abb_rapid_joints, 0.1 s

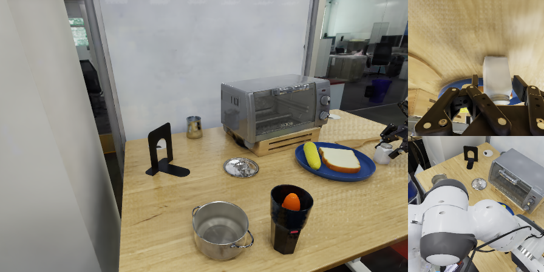R joints -47 24 -14 -125 53 117 -149, 346 -348 39, 44 50 -75, -74 67 2, 56. Camera 304 548 417, 66 -63 -42, -70 -72 -3
MoveAbsJ [-47.1,23.6,-14.4,-125.1,53.2,116.8,-148.9], vmax, fine, tool0;
g_MoveTo 56.3;

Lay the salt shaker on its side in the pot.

MoveAbsJ [-47.5,22.9,-13.8,-126.0,53.6,117.4,-149.6], vmax, fine, tool0;
g_MoveTo 14.8;
